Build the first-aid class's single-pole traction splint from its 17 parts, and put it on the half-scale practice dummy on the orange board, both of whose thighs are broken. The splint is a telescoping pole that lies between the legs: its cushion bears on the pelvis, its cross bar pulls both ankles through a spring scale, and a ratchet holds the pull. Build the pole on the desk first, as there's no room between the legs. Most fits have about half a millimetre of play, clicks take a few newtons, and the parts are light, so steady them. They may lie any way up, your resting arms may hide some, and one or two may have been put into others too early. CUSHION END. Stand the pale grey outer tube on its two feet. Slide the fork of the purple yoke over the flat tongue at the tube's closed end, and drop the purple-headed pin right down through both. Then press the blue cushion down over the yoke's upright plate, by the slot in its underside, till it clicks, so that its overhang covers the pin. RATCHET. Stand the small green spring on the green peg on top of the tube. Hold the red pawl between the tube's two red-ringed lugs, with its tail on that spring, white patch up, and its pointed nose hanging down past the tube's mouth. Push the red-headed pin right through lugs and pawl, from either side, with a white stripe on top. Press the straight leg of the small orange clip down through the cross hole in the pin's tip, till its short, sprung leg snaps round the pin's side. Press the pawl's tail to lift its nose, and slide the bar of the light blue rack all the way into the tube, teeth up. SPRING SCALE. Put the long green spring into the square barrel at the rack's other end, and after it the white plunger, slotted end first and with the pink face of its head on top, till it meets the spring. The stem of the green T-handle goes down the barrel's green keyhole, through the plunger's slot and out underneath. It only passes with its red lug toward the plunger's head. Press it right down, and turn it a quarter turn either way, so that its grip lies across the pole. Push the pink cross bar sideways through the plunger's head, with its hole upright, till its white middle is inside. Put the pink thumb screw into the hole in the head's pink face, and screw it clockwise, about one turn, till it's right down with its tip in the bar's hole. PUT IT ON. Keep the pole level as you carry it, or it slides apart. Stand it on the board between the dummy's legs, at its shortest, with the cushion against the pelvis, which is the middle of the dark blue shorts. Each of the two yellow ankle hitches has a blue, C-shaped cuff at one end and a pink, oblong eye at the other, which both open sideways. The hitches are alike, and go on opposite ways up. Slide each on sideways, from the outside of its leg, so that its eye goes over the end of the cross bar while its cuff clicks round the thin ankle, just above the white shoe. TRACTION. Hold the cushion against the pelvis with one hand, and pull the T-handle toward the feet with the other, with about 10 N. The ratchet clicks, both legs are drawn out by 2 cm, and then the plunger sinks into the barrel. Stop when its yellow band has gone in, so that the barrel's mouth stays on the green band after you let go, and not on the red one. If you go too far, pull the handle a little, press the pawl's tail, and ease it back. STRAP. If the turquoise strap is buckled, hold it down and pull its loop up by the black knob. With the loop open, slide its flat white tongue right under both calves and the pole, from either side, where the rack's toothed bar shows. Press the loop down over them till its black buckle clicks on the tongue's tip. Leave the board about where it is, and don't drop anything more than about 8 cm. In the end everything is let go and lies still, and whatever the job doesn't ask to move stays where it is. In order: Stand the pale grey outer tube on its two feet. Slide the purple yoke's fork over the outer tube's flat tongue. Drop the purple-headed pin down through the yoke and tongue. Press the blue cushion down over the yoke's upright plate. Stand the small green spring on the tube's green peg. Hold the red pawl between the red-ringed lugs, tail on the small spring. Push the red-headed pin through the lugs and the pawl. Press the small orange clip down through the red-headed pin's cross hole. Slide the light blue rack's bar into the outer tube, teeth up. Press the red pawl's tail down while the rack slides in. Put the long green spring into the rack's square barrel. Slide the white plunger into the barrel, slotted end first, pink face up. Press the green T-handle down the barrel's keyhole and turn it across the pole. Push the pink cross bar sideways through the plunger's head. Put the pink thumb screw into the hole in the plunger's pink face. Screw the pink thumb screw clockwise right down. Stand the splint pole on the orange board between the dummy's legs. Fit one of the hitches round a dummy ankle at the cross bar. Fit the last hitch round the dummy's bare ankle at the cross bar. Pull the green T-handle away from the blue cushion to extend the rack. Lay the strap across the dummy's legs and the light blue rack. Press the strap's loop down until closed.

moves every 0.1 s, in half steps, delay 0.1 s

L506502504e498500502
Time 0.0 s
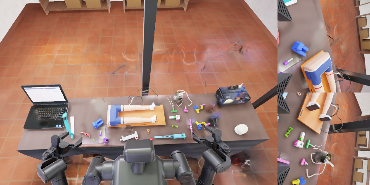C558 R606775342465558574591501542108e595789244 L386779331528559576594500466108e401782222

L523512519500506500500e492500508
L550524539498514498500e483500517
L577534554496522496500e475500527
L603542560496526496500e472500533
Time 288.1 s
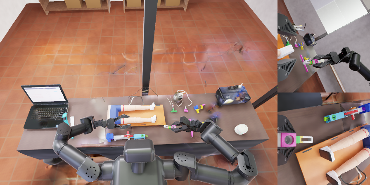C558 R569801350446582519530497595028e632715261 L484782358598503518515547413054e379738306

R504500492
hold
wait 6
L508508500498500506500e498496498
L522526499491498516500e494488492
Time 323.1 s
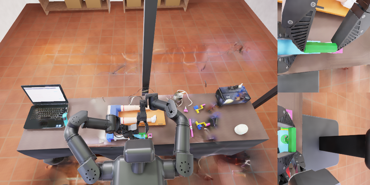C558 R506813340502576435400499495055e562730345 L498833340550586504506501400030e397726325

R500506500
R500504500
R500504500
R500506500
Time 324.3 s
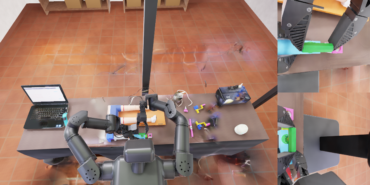C558 R506816340502576435400499495055e561732345 L498833340550586504506501400030e397726325

R500506500
R500506500
R500506500
R500506500
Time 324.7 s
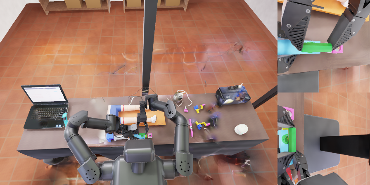C558 R506817340502576435400499495055e561733345 L498833340550586504506501400030e397726325

R500504500
R500504500
R500506500
R500506500
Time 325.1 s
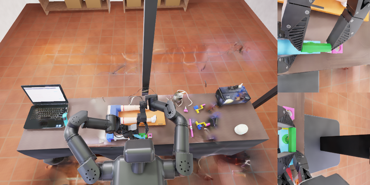C558 R506818340502576435400499495055e561734345 L498833340550586504506501400030e397726325

R500506500
R500506500
R500506500
R500504500
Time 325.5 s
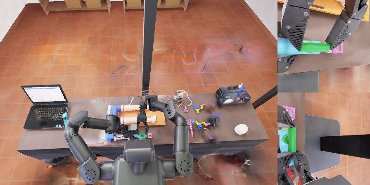C558 R506819340502576435400499495055e560735345 L498833340550586504506501400030e397726325

R500504500
R500506500
R500506500
R500506500
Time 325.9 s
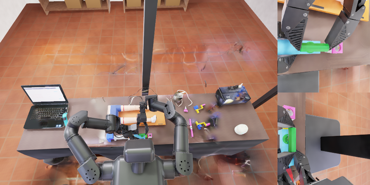C558 R506820340502576435400499495055e560735345 L498833340550586504506501400030e397726325

R500506500
R500506500
R500504500
R500504500
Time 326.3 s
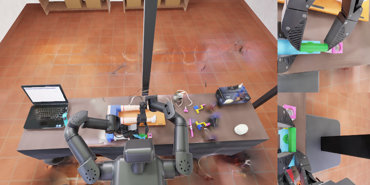C558 R506821340502576435400499495055e560736345 L498833340550586504506501400030e397726325

R500506500
R500506500
R500506500
R500506500
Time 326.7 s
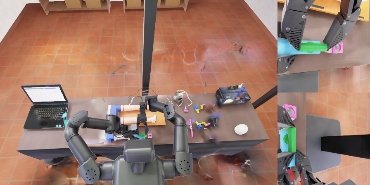C558 R506821340502576435400499495055e560737345 L498833340550586504506501400030e397726325

R500506500
R500500500
hold
hold
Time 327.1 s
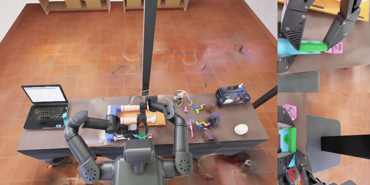C558 R506822340502576435400499495056e560737345 L498833340550586504506501400030e397726325

hold
hold
R500500500500514500490 L500500500
R500500500500530500490
R502500500500538500490
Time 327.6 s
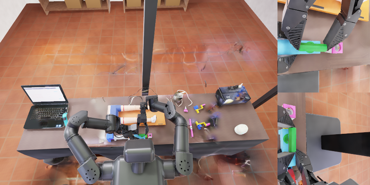C558 R506822340496576436400499505056e564734345 L498833340550586504506501400030e397726325

R502500500500538500490
R502500500500538500490
R502500500500536500490
R502500500500536500490
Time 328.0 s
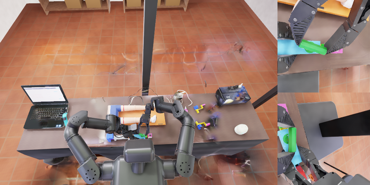C558 R506822340479576439405499531056e575727343 L498833340550586504506501400030e397726325

R502500500500538500490
R502500500500538500490
R502500500500538500490
R502500500500538500490e555484475
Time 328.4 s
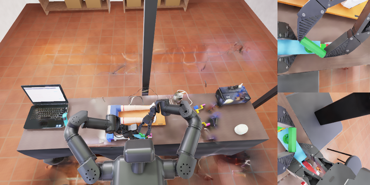C558 R506822340464576447417499555056e586722339 L498833340550586504506501400030e397726325

R502500500500538500490e554486473
R500500500500536500490
R500500500500536500490
R502500500500538500490
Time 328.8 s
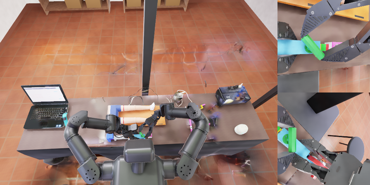C558 R505822340451576458434499575056e596719334 L498833340550586504506501400030e397726325

R502500500500538500490
R502498500500538500490
R502498500500536500490
R502498500500536500490
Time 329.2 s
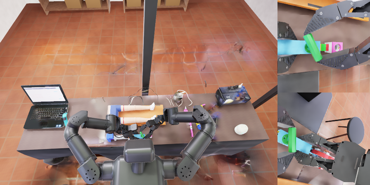C558 R505822340442576473456499590056e603716329 L498833340550586504506501400030e397726325

R502498500500536500490
R502498500500536500490
R502498500500536500490
R502498498500538500490
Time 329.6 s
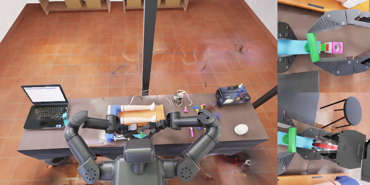C558 R505822341437577489481499598056e609716323 L498833340550586504506501400030e397726325

R502498498500536502490
R502498498500520502490
R500500500498506500490
hold
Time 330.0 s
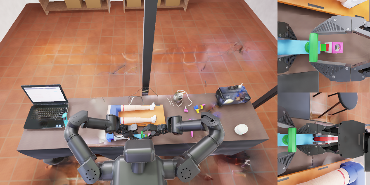C558 R505822341435576499498499600056e613717320 L498833340550586504506501400030e397726325

hold
hold
hold
R500500500500500500514
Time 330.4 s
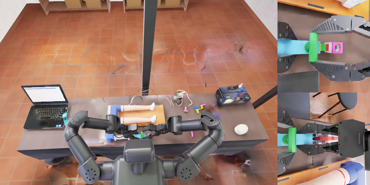C558 R505822341435576499497499600056e613717320 L498833340550586504506501400030e397726325

R500500500500500500509
R500500500500500500507
hold
hold
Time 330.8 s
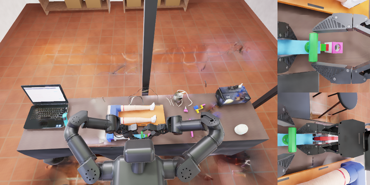C558 R505822341435576499497499600063e614716319 L498833340550586504506501400030e397726325

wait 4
R508488500
R516476501
R526454503
R532442504
R524426505
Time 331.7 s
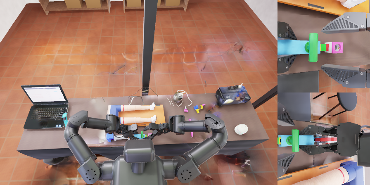C558 R510815340436577498497500600063e618714313 L498833340550586504506501400030e397726325

R512416505
R502442504
R498476506
hold
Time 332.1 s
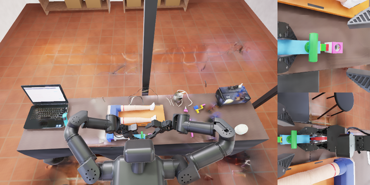C558 R512804341435576499498499600063e622712306 L498833340550586504506501400030e397726325

hold
hold
R500498504502500502500e502502498
R497494520510498503500e502502498
R495486546518498505500e500502500
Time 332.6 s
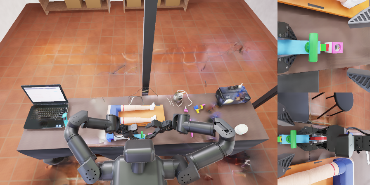C558 R512804342435576500497497600063e622712306 L498833340550586504506501400030e397726325

R492476568526496509500e500502502
R494468582534494510500e500502502
R495462588540492510500e500502502
R495456588543488510500e498502504
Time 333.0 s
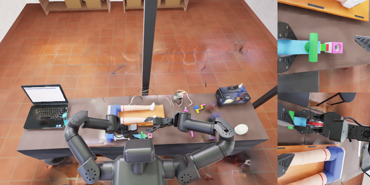C558 R510797358429569514493473596063e622713306 L498833340550586504506501400030e397726325

R500454582546484509500e498502504
R504454570548478507500e498502504
R507458556548474505500e498504504
R514470539546470501500e498504506
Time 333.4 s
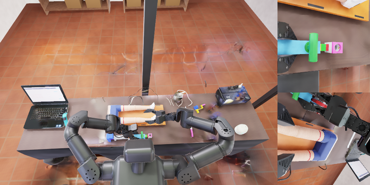C558 R510787372422558524481442579063e622713306 L498833340550586504506501400030e397726325

R519482519542468496500e498502504
R528498504538464492500e498502504
R537516488535462488500e498504504
R549532477529462484500e498504504
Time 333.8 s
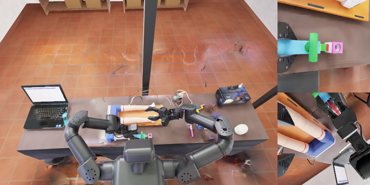C558 R515786372419556519460424551063e622714307 L498833340550586504506501400030e397726325

R560544467523462481500e498502504
R570554464517464479500e498502504
R578560460511466477500e498504504
R582558460507470476500e498504504
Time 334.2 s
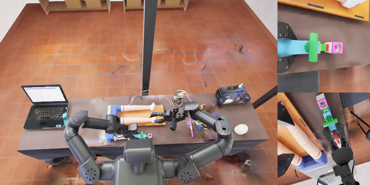C558 R529797363425566506437427526063e621714308 L498833340550586504506501400030e397726325

R582554464503474478500e498502504
R576548468501478480500e498502504
R566538474499482482500e498502502
R549524481499488486500e500502502
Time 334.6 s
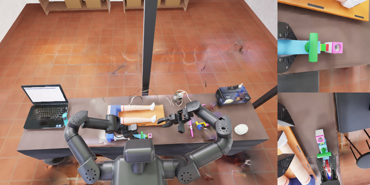C558 R545807356435576495424436514063e621715309 L498833340550586504506501400030e397726325

R531516490500494492500e500500500
R512506495e500500500
R504502498
hold
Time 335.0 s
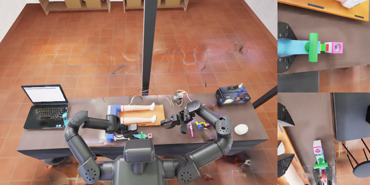C558 R549809355438578493421439511063e621715309 L498833340550586504506501400030e397726325

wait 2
R516510499500498496500e498500504
R562532503501494482500e496500508
R622556511502490466500e493504512
R672568513501490454500e491506516
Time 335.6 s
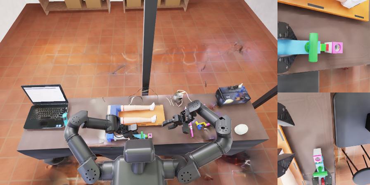C558 R562815355449586491414450507063e620715310 L498833340550586504506501400030e397726325

R704566509497492446500e489506517
R716550502493492444500e489508517
R705528493491496447500e491508518
R667510491492498458500e493506512
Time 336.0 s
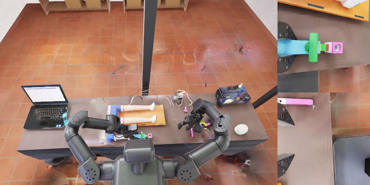C558 R605826355486598485401486503063e619716313 L498833340550586504506501400030e397726325

R605502492493500474500e496504508
R538500498497500490500e496502506
R506500500
hold
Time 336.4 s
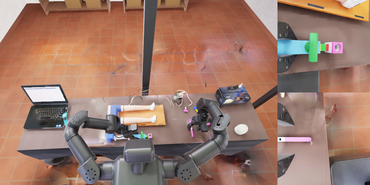C558 R618826353498598482400498503063e618717314 L498833340550586504506501400030e397726325

hold
hold
R500508502502500500461
R502518500504500500461
R502528496502502500469
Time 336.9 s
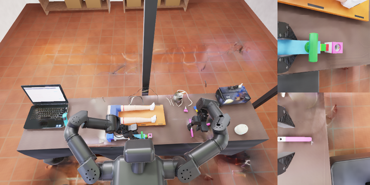C558 R618828354498599484400498502038e618718314 L498833340550586504506501400030e397726325

R500532492500502500487
R500520494
R500518494e493496510
R500526496e491498512
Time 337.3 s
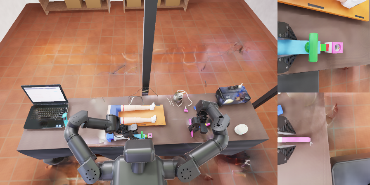C558 R618832353497599484400498504026e618719314 L498833340550586504506501400030e397726325

R502516494
R500512494
R500510498
R500510498
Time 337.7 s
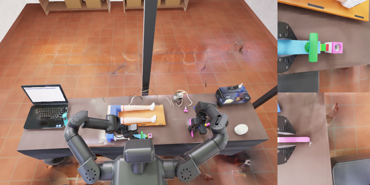C558 R618835352498599484400498503026e618719314 L498833340550586504506501400030e397726325

R500506498
R502504500500498500484
R502502500500498500485
R500502500500500500488
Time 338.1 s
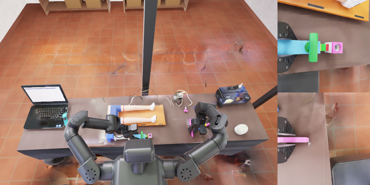C558 R618836352498599484400498503014e618719315 L498833340550586504506501400030e397726325

hold
hold
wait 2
R500500502500500500493
R500500502500500500493
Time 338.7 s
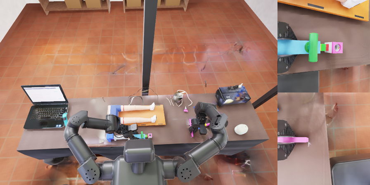C558 R618836352498599484400498503012e618719315 L498833340550586504506501400030e397726325

R500500502500500500494
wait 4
R500494502
R500490502
R500466494
R501448486
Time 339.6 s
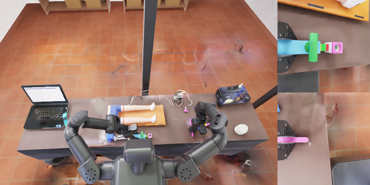C558 R618833352498599483400499502012e619718313 L498833340550586504506501400030e397726325

R500436472
R500430460e534474436
R499428454e534482430
R500428456
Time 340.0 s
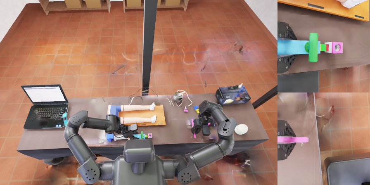C558 R619820344499598483400499503012e623715304 L498833340550586504506501400030e397726325

R499458476
R498486496
hold
hold
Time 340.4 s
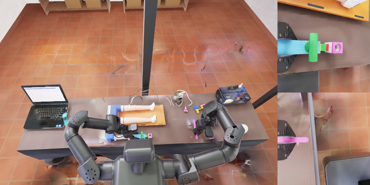C558 R619814341498599484400498503012e626714297 L498833340550586504506501400030e397726325

hold
hold
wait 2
R498500504500498498490e498498502
R491500518504494494490e493492510
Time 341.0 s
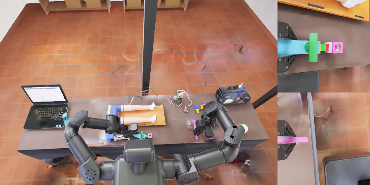C558 R619815341498599484400499502012e626713298 L498833340550586504506501400030e397726325

R478500537509486486490e487480519
R461500548511480481490e478472531
R443502551511474479490e472468543
R423506548511470475490e463466552
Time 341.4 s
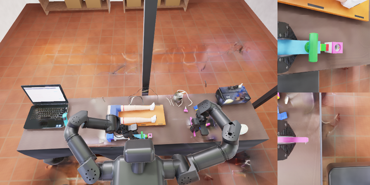C558 R613815350512599492401512491012e622709303 L498833340550586504506501400030e397726325

R404512537509466474490e453468561
R385518516507464474490e444472567
R376524491505466474490e438478571
R372526459503466478490e432484570
